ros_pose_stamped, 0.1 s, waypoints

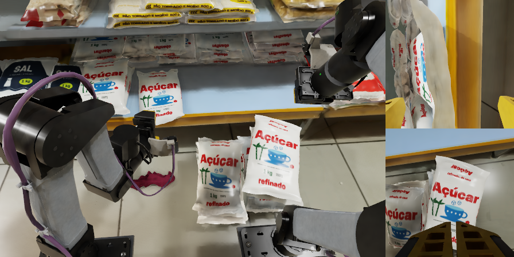R 270 -284 207, 33 -1 -94, -11 -99 -3, 0. L 336 80 22, 86 -34 -38, -41 0 -91, 79. Camera -49 -7 603, 54 -4 -84, -7 -100 1
right_pose: {position: {x: 0.2700, y: -0.2843, z: 0.2071}, orientation: {x: -0.984, y: 0.055, z: -0.169, w: 0.006}}
right_gripper: {position: 0.0000}
left_pose: {position: {x: 0.3363, y: 0.0797, z: 0.0221}, orientation: {x: -0.519, y: 0.649, z: -0.483, w: 0.277}}
left_gripper: {position: 0.0789}

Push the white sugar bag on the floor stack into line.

right_pose: {position: {x: 0.2988, y: -0.3166, z: 0.1398}, orientation: {x: -0.975, y: 0.134, z: -0.174, w: -0.021}}
left_pose: {position: {x: 0.3362, y: 0.0800, z: 0.0217}, orientation: {x: -0.520, y: 0.645, z: -0.485, w: 0.279}}
left_gripper: {position: 0.0778}
